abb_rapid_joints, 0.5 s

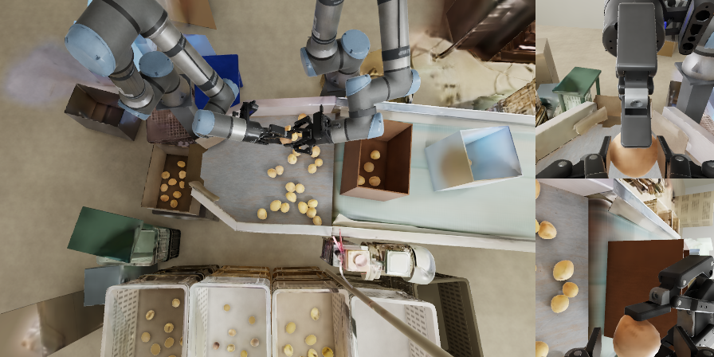R joints -35 -103 -134 25 114 -104, 350 70 716, 12 87 -47, 6 47 88, 66. L joints -81 -82 -129 -86 32 122, 351 75 716, -11 -88 -47, -99 13 0, 44. Camera 687 -26 1725, -19 2 -98, 11 99 -1
T_ROB_R: MoveAbsJ [-35.2,-103.1,-133.5,25.5,113.8,-103.9], vmax, fine, tool0;
T_ROB_R: g_MoveTo 66.2;
T_ROB_L: MoveAbsJ [-81.2,-82.2,-129.5,-86.0,32.2,121.6], vmax, fine, tool0;
T_ROB_L: g_MoveTo 44.2;

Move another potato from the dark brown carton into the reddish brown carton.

T_ROB_R: MoveAbsJ [-46.5,-90.3,-142.1,10.8,120.5,-114.3], vmax, fine, tool0;
T_ROB_R: g_MoveTo 65.7;
T_ROB_L: MoveAbsJ [-71.7,-80.4,-122.8,-104.1,38.6,133.8], vmax, fine, tool0;
T_ROB_L: g_MoveTo 4.0;
